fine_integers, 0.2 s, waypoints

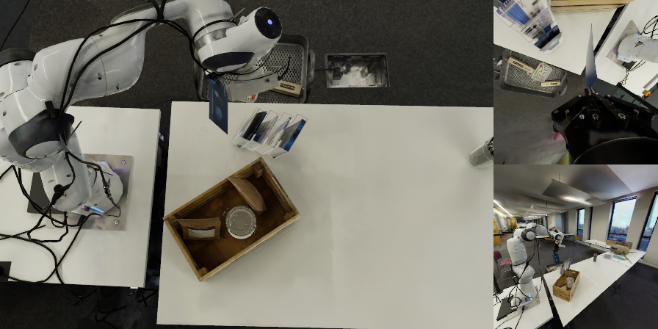R 380 260 363, -38 7 -92, -83 -47 30, 1. Camera 485 -289 1517, -1 26 -97, 100 4 0
37990,26041,36283,25217,-15344,-5493,61

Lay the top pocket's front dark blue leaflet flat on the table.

33904,25264,34667,25573,-12162,-4379,0
